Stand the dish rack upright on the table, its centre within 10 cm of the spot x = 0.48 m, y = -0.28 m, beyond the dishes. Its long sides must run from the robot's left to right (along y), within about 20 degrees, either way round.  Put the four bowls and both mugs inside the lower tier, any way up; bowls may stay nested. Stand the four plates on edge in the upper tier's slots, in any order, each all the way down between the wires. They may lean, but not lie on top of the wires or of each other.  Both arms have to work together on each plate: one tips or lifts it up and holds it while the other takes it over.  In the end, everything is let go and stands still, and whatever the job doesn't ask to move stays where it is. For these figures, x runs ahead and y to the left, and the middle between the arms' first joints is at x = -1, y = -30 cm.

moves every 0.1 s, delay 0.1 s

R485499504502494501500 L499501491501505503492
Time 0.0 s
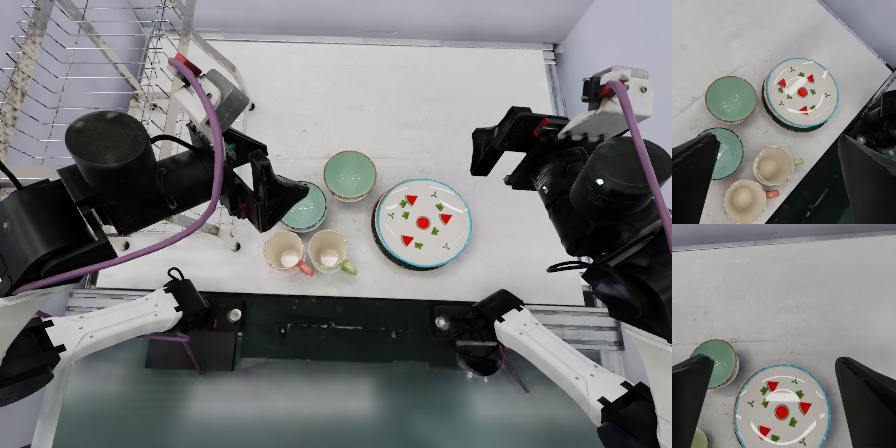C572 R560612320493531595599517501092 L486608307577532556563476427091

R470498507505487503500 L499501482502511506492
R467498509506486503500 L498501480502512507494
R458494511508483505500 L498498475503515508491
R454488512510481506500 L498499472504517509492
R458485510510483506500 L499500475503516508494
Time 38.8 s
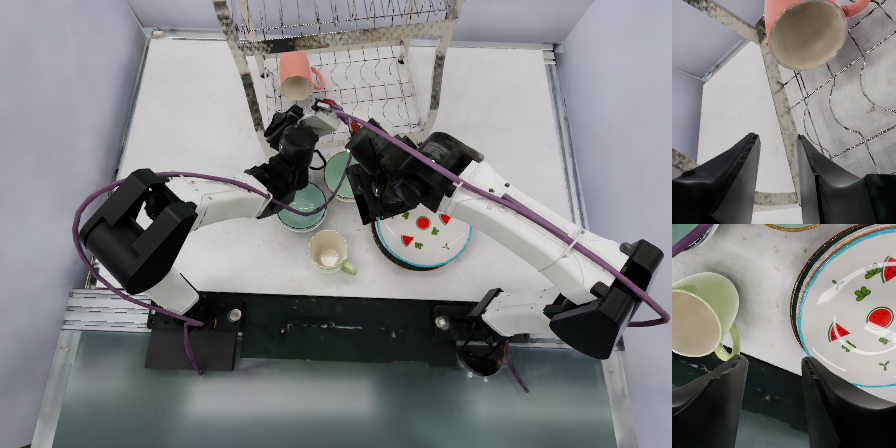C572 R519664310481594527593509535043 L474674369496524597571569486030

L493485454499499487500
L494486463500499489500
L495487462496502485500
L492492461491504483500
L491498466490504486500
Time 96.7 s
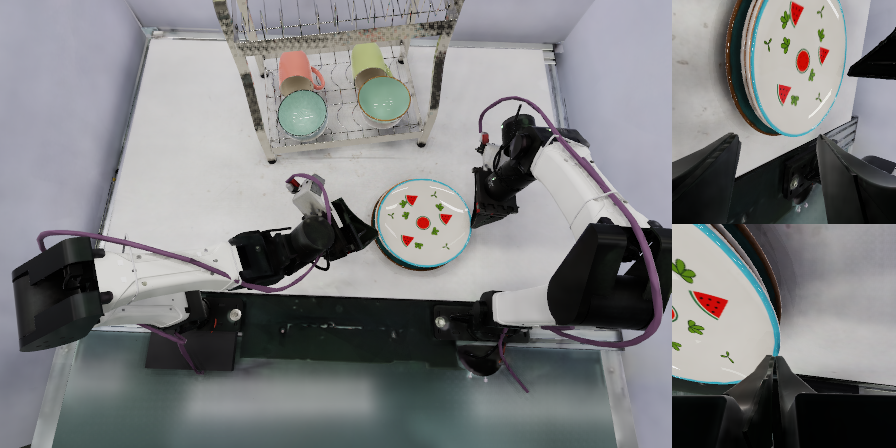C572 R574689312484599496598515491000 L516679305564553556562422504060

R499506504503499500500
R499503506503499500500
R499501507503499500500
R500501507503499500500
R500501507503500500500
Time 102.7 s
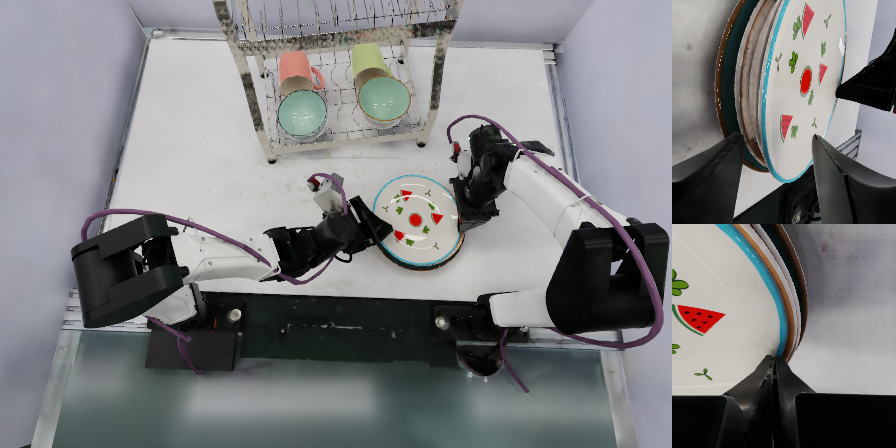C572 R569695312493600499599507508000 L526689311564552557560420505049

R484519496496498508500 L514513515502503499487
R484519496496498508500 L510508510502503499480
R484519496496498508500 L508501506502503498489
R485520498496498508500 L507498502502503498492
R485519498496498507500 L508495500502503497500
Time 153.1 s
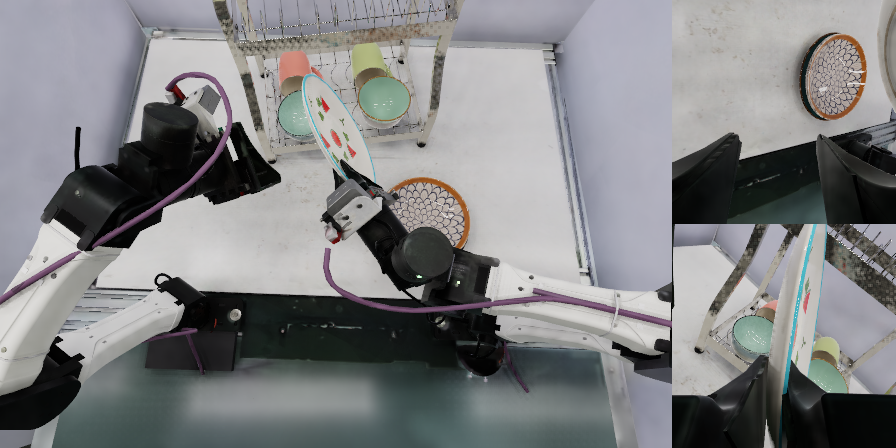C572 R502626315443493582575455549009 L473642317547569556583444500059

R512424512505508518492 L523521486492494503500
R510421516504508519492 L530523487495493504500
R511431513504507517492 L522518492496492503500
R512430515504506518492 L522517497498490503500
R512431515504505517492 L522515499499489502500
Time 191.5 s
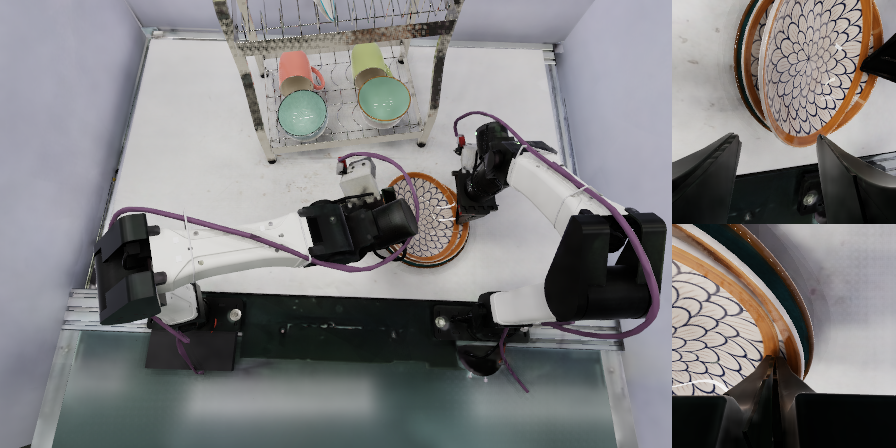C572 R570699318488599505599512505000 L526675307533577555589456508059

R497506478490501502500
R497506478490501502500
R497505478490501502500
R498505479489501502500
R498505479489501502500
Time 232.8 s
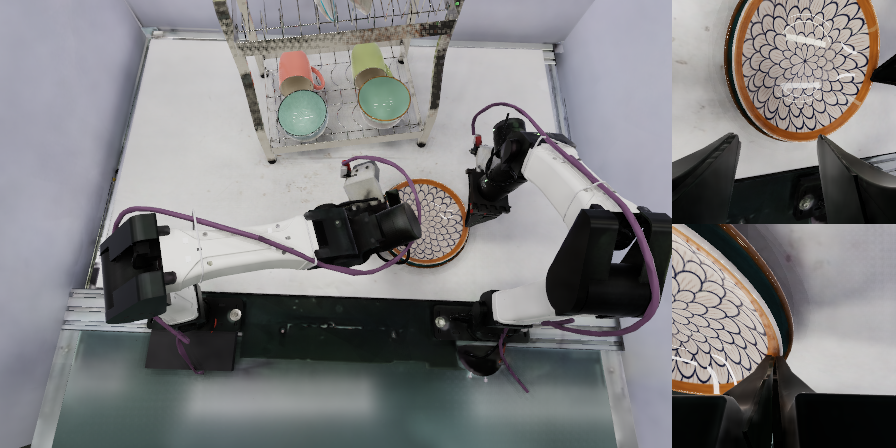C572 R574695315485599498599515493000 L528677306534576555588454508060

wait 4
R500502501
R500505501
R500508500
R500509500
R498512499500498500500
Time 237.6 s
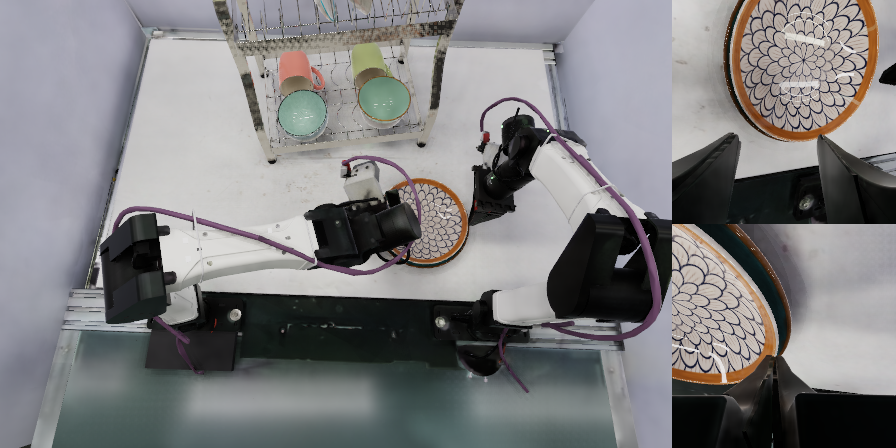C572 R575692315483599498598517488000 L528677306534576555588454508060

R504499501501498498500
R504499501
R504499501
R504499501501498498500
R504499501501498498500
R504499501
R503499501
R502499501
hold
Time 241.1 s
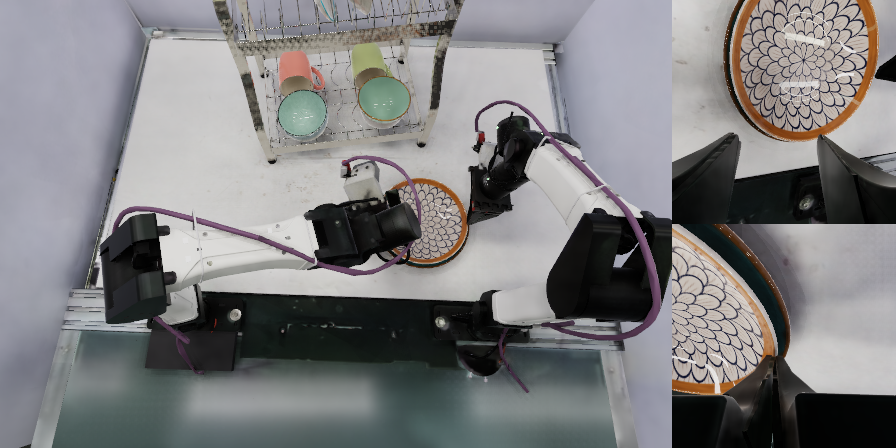C572 R574694316485599500599515493000 L528677306534576555588454508060

R499503497
R499503498
R499502498
R499502498
R499502499
R499502499
R499502499
R499502499
R500502499
R500502499
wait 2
R499502499499499500500
R498501499
R498501500
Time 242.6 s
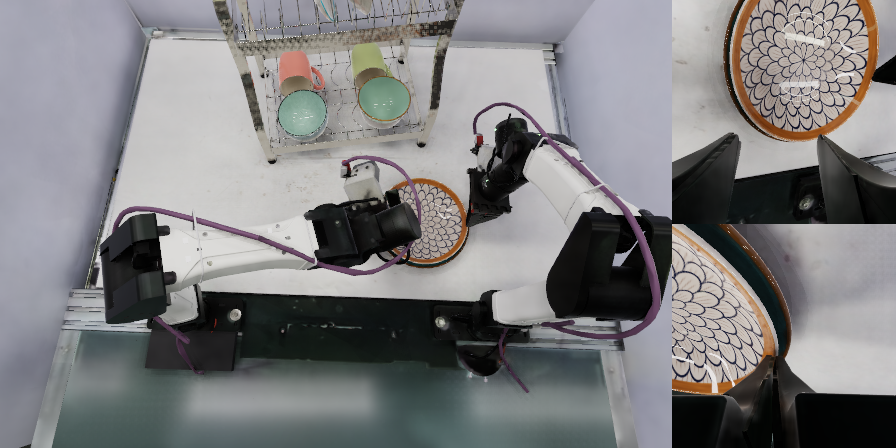C572 R574695315485599499599515493000 L528677306534576555588454508060

hold
R499503500
R499506500
R499509500
R500511501
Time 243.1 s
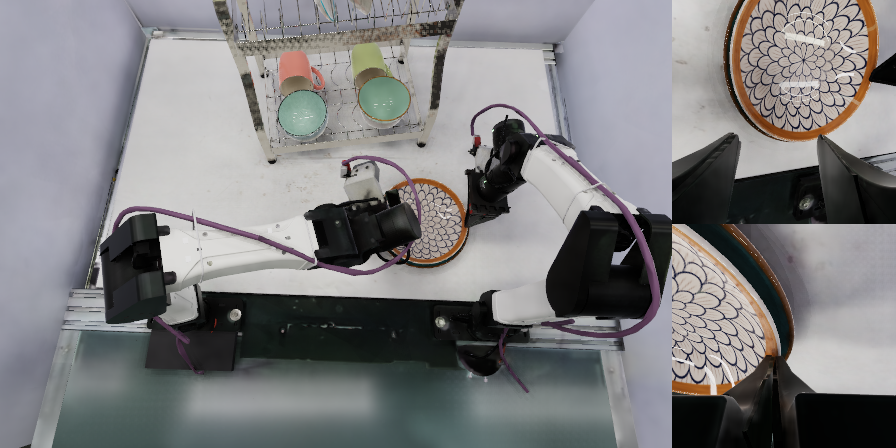C572 R574695315485599498599515494000 L528677306534576555588454508060

R498513501500499500500
R496516499
R493517499499497501500
R490516499500496502500
R488514500500496503500
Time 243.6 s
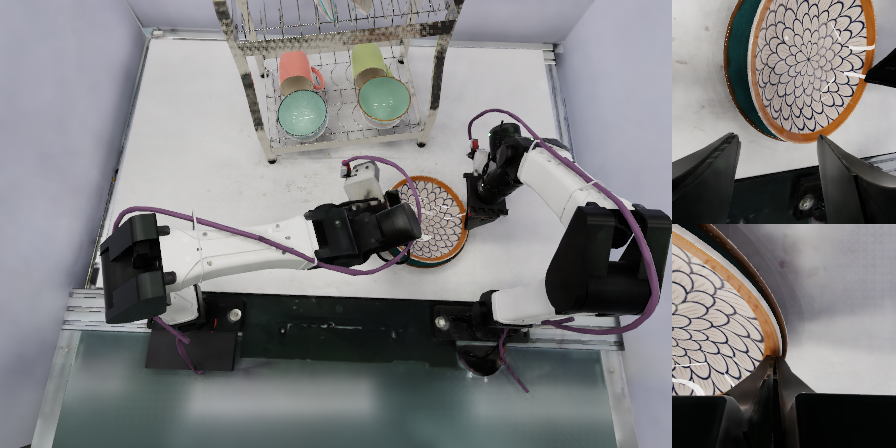C572 R574698314488599497599512495000 L528677306534576555588454508060

R489514501501497503500
R489514501500497503500
R490515501500497503500
R492513501500498502500
R494512501
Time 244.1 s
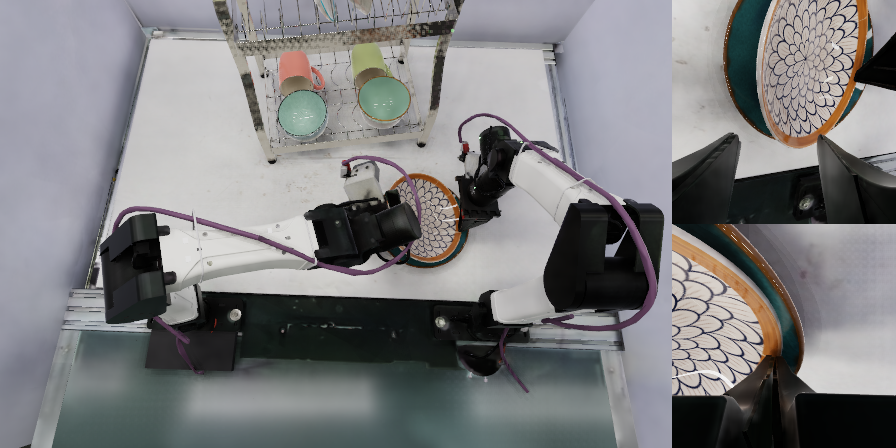C572 R571701314487599497599513499000 L528677306534576555588454508060

R496511501
R497510501
R497510501
R498510501
R498510501
R498510501
R498510501
R498510501
R498510501
R498510501 L503506507
R498510501 L507512513
R498510501 L509519518500500501494
R498510501 L510526521500500502494
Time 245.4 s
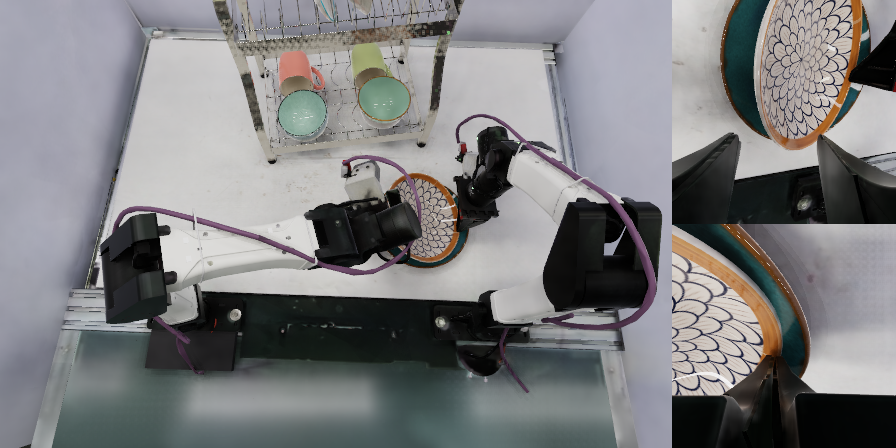C572 R571701314486599497599514500000 L529677307535575556588453508059

R498510501 L509528521500501502485
R498510501 L508526519500501500489
R498510500 L506523518501502499480
R498510501 L503526518500501499487
R498510501 L501523513500502501481
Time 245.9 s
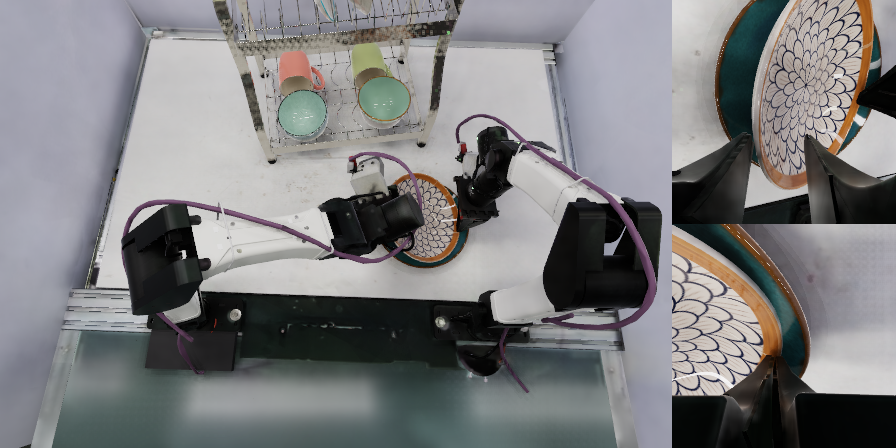C572 R571701314486599497599514500000 L532685313534576556588454509036

R498510501 L502517509500501501490
R498510501 L502511505500502501493
R498510501 L501508504
R498510501 L501508503
R498510501 L501507503
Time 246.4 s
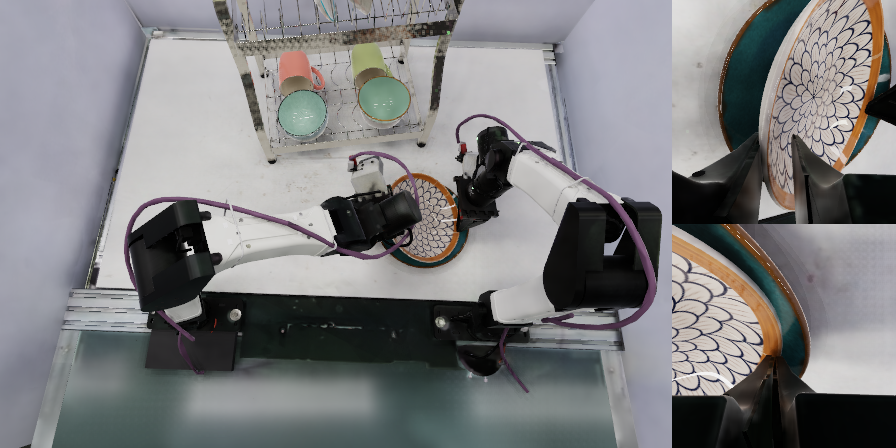C572 R571701314486599497599514500000 L532688315534576556589454508022

R498510501 L501507503500501500490
R498510501 L501507503499501500490
R498510501 L502507504500500500492
R498510501 L504504504
R498510501 L504504504
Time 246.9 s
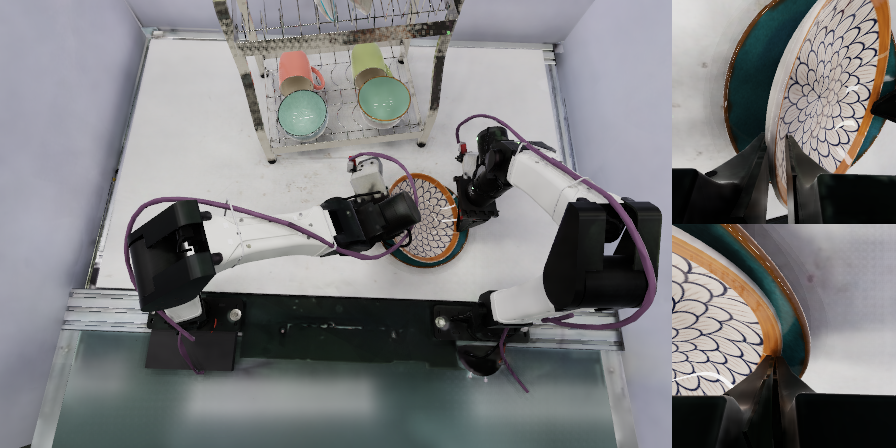C572 R571701314486599497599514500000 L531689315533576556589456508013

R498510501 L504504504
R498510501 L504504504500500499487
R498510501 L504504504500500499487
R498510501 L506503504500500498493
R498510502 L509501503499501496500
R498510502 L509501503499501496500
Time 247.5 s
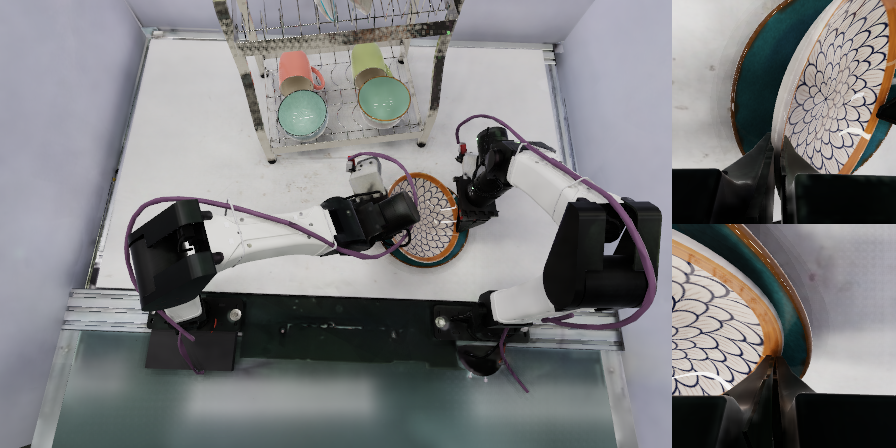C572 R571701314486599496599514500000 L530690315531577556590458508005

R498510502 L509501502499501496500
R503495502504498500500 L509501503499501496496
R508481502507496500500 L509501503499501496496
R512467502511495500500 L509501502499501496496
R512467504511495500500 L509499502500501496496
R507456499515493499514 L504482503500503498497
R501449496517491499508 L499467505500504501497
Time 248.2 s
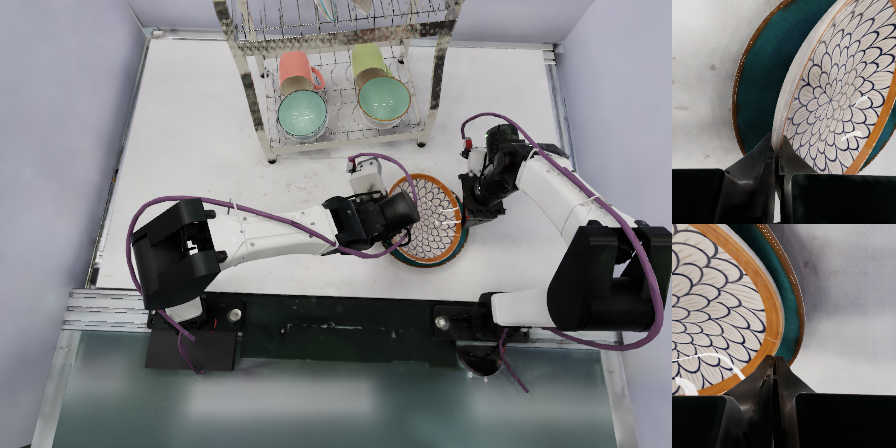C572 R572695314486599505599514505000 L530691315531577555590458508004

R488446492522489498513 L493454507499506504497
R478447489525487498500 L488442508499507506497
R468455486525486498514 L482435514500507504497
R466464483523489498510 L477429518502507503497
R467471481521492498517 L470428521502508501497
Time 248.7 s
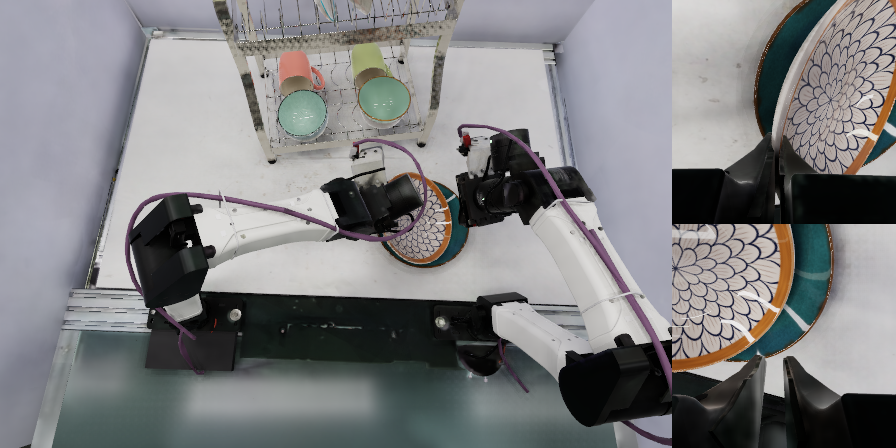C572 R565677311485594531596507526019 L524684316523584549596472503004

R468472483522494498511 L465429523503508501497
R469470486524495498517 L463431523502509501497
R470469488525496498510 L462435522502509502497
R472470492525498499516 L464439519502510502497
R475470496525500500509 L466442517502510502497
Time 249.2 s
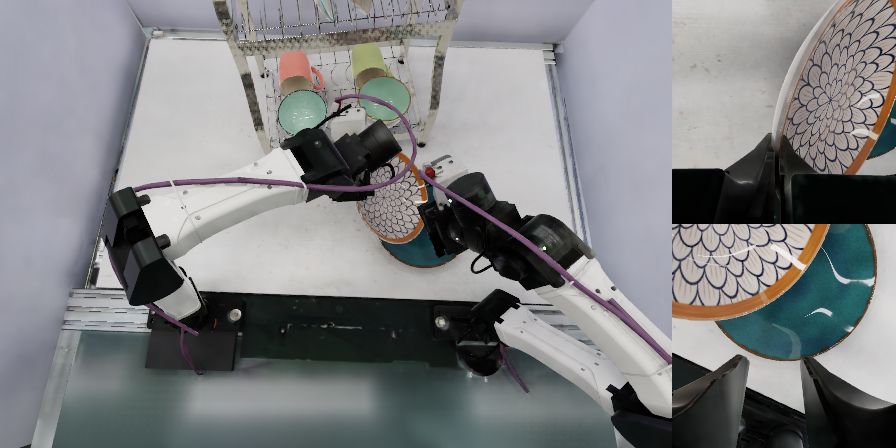C572 R549668301479583551588493547042 L510668326517587546598482497004

R482472502522504501507 L473449511502509500497
R482470505523504503507 L473450511502509500497
R479468505524503505507 L472450511502508500497
R479469505522502505505 L475454510502507500497
R474469505524500506505 L483462507503505498497
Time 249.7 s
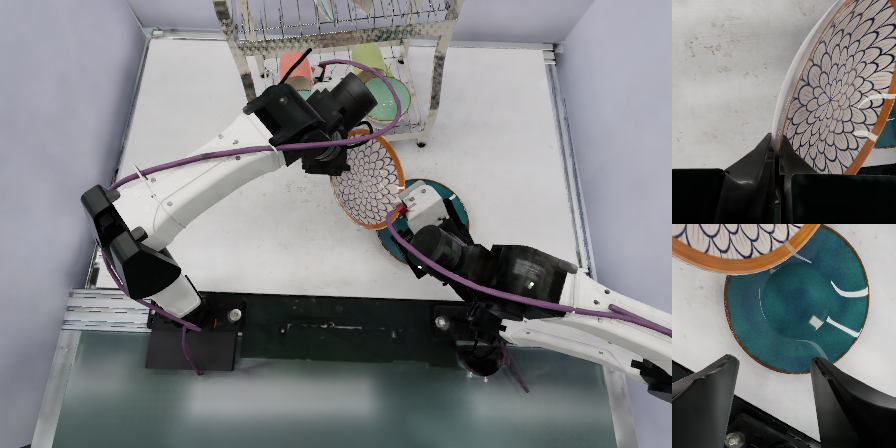C572 R540664296477572566581477554056 L499657332514589542599490489004

R471469505526499507505 L493474503503504497497
R466470503529496508505 L499483499502504496497
R465475501530495508500 L502483499503503495497
R468481503530496506500 L504482501503502494497
R468484503531495505500 L504482502504501494497
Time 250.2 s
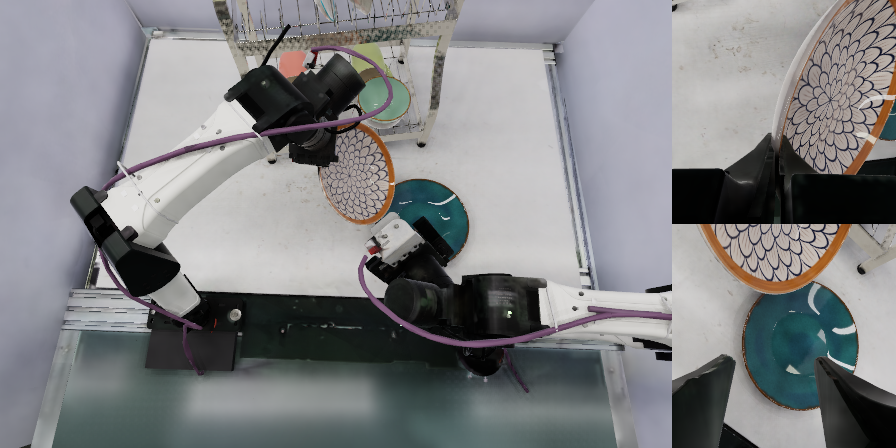C572 R528660294467552579574462556061 L495654333512590541599493486004

R477482506523498506500 L504482502504500493497
R478481505522498507500 L504482502504500493497
R479478504519498508500 L504482502504500493497
R478482501519497506500 L504482502504500493497
R484484501515498505500 L504482502504500493497
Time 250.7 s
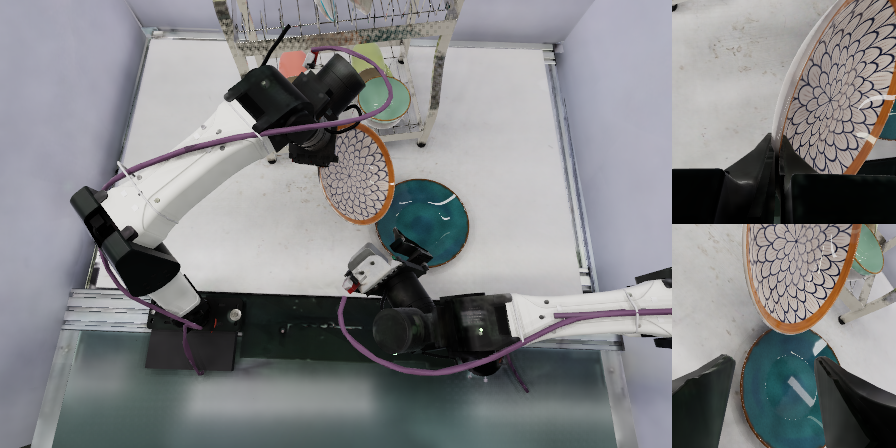C572 R520661294459532585567447552061 L495654333512590541599493486004

R486482504511500506500 L504482502504500493497
R489483507508501507500 L504482502504500493497
R489485508507501507500 L504482502504500493497
R490489509506501505500 L504482502504500494497
R491490509506501505500 L504483503504500494497
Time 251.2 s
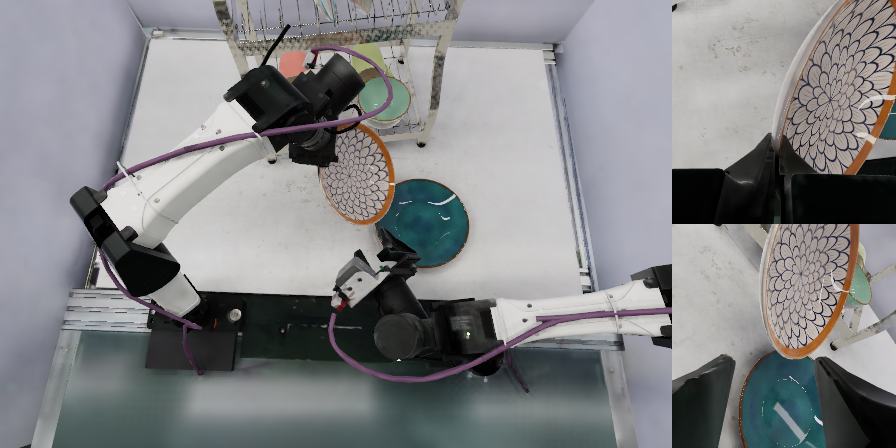C572 R515660294454522586564441550061 L495653333513590541599493486004

R491489510505501505500 L504485503504500495497
R492490508504501505500 L503488504503500496497
R494490506502501505500 L503490504503500496497
R495491504501501505500 L503490504503500496497
R498492504500501505500 L503490504503500497497
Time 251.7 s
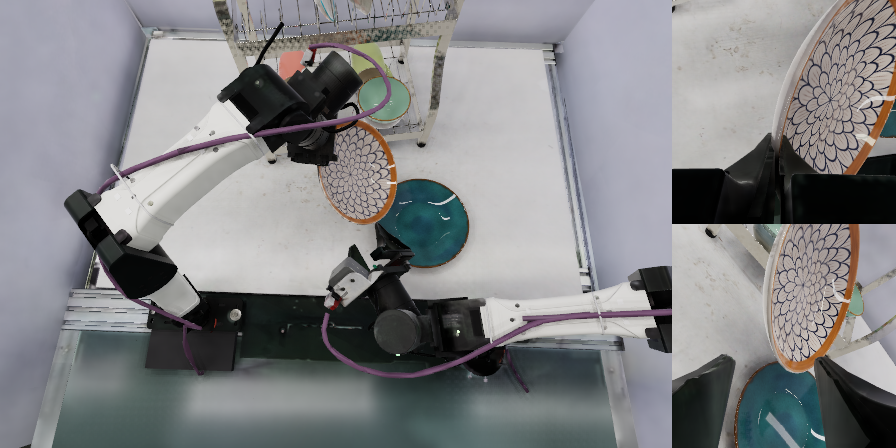C572 R513659296453517587564439547061 L495652333515590542598491485004

R498493504500501504500 L503490504503500497497
R499494504500501504500 L503490504503500497497
R499494504500501504500 L503491504503500497497
R499494504500501504500 L502491504503500497497
R499494504500501504500 L503491504503500497497
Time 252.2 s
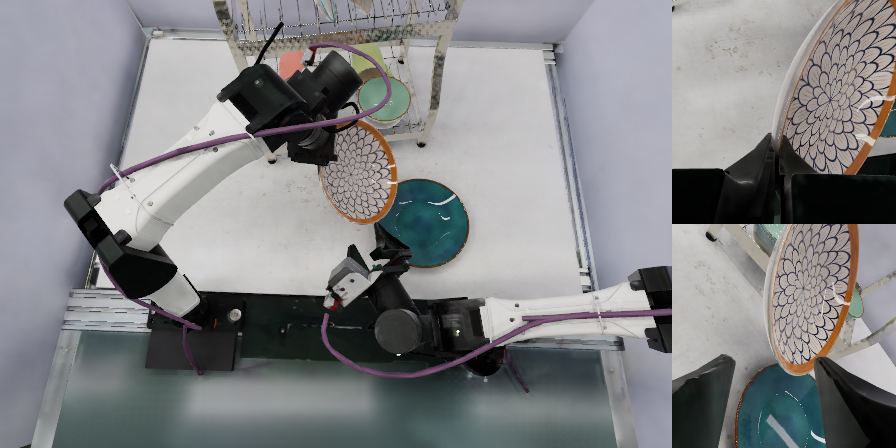C572 R512659296453517587564439547061 L495651333515589542598491485004

R499495504500501504500 L503491504503500497497
R500495504500502504500 L503491504503500497497
R500495504500502504500 L503491504503500497497
R500494504500502504500 L503491504503500497497
R500494504500502504500 L502491504503500497497
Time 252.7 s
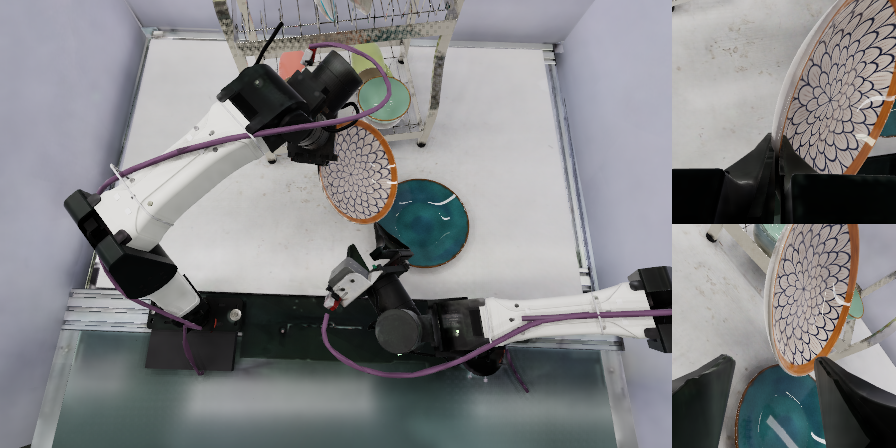C572 R512659296453517587564439547061 L495651333515589542598491485004

R500495504500502503500 L502493503502500497497
R500495504500502503500 L502495503
R500495504500502503500 L501497502
R500494504500502503500 L501498502
R500494504500502503500 L501499502
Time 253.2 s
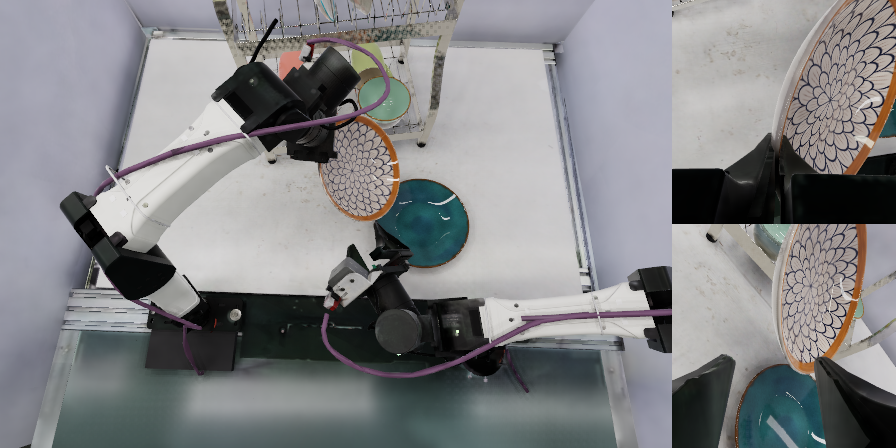C572 R512659296453517587564439547061 L496649333517588544598489485004

R500494503500501503500 L501499502
R500495503500501503500 L501499502
R499495503500501503500 L501499502
R499494503500501504500 L501499502
R499495502500501503500 L501499502
R500495502499501503500 L501499501
R500496502499501503500
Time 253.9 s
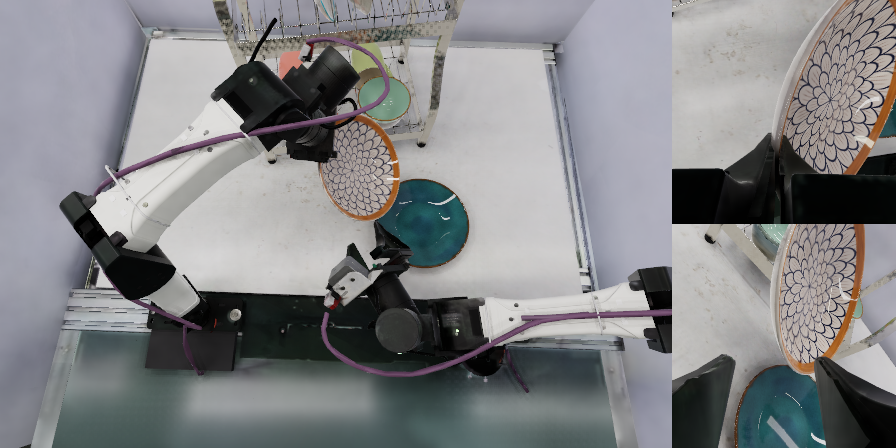C572 R512658296453516587565439546061 L495649333517588544598489485004

R500496502500501503500
R500496502500501503500
R500496502499501503500
R496498510500502503500
R492499519500503503500
R488501526500503503500
R484500528500501503500
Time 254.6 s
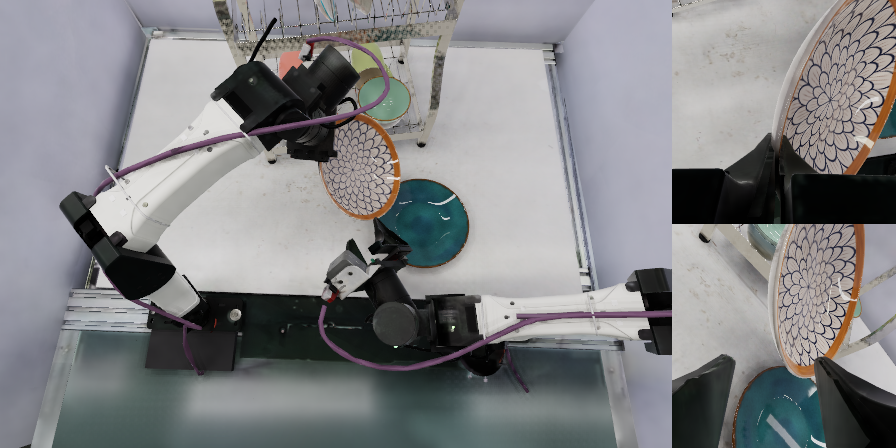C572 R512659299456516588566439544061 L496649334517588544598488485004

R481497527500499504500
R478495527500498505500
R477492526500497506486
R476488523500497507486
R478482517501497508489
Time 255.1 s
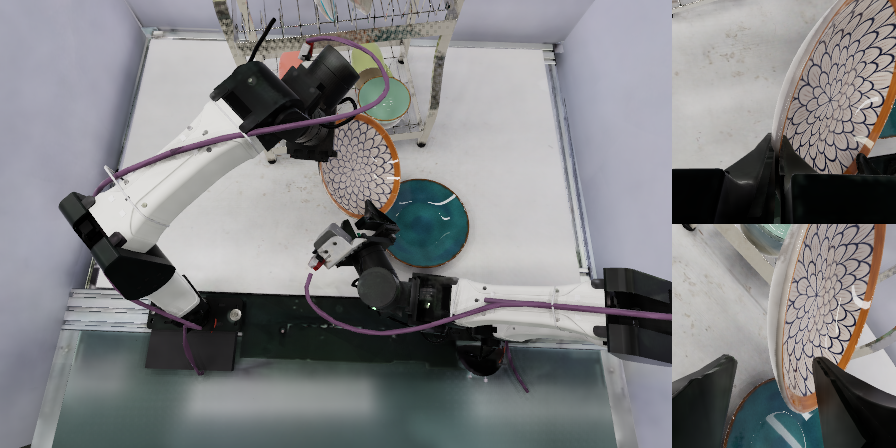C572 R509666310460520589564437543054 L496649334517588544598488485004

R478478514501497510487
R480479513502497509488
R483480513502498509491
R484481513502499508500
R484479512502499508500
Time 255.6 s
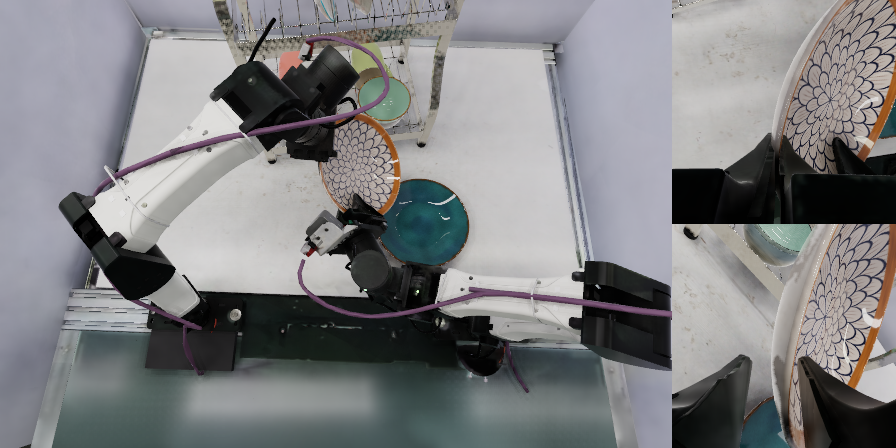C572 R506667315458521588564437545037 L496649334517588544598488485004

R486478510502499509500
R488478507502499509492
R490479505502499508492
R491479504502499508494
R491480504502499507500
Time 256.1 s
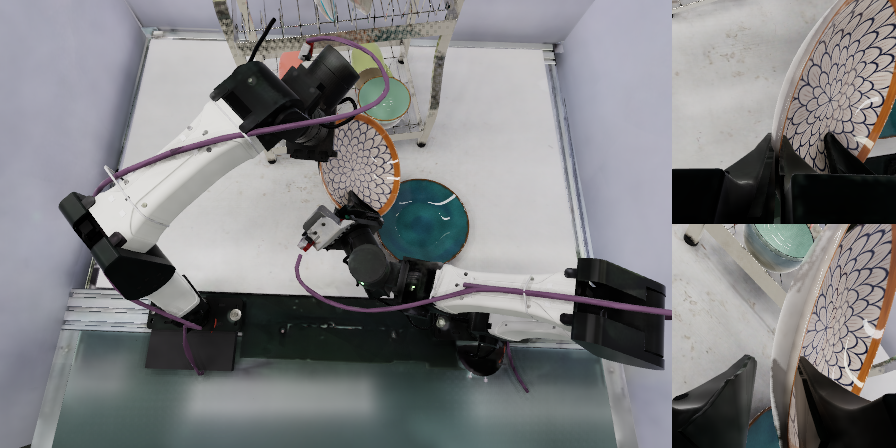C572 R504666317457520588564438545030 L496649334517588544598488485004

R491480504502499507500
R491480504502500508500
R491480504502500508489
R491480504501500508489
R491481504501499508492
R491482503501499507500 L502500501
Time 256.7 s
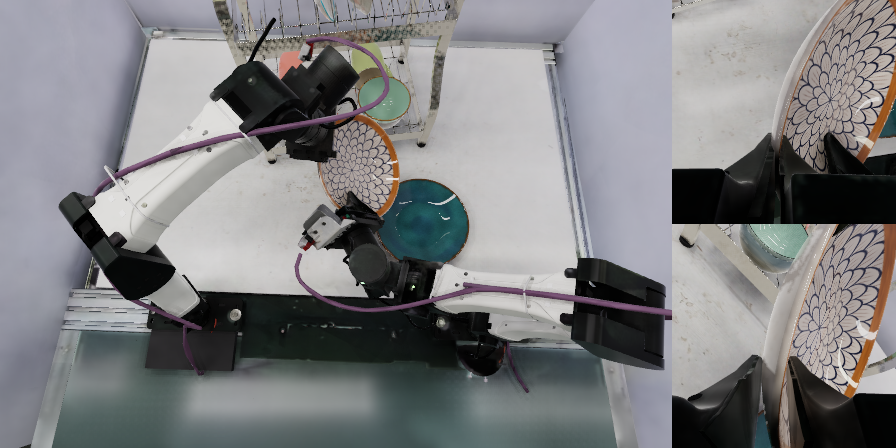C572 R505666317458519589565438544020 L495649333517588544598489485004

R491482503501499507500 L502500501
R491482503501499507500 L502500501
R491483503501499507481 L502500501
R491483503501499507481 L502500501
R490484502501498507487 L503500501
R490484502500499508487 L503500501
